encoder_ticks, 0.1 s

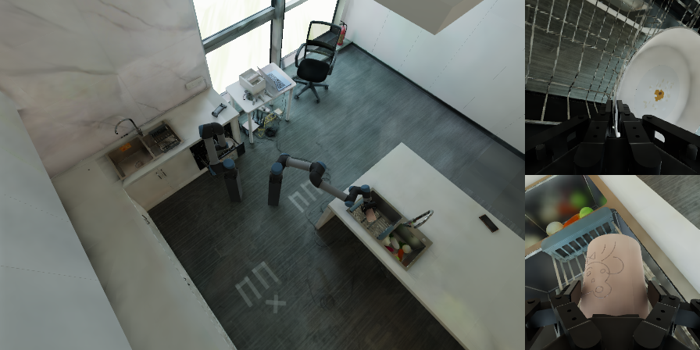R joints -295 -24 28 -131 -110 45, -377 -1179 499, -55 -37 -75, -31 92 -24, 75. L joints -157 -51 136 -181 -114 -46, 377 445 205, 25 -34 -91, 88 -32 36, 5. Camera -1284 -242 2874, 45 5 -89, 11 -99 0
-1308,1775,2364,554,799,2558,75,260,1466,3599,-15,746,1522,5

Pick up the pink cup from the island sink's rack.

-1308,1775,2364,554,799,2558,35,262,1473,3598,-22,746,1524,0
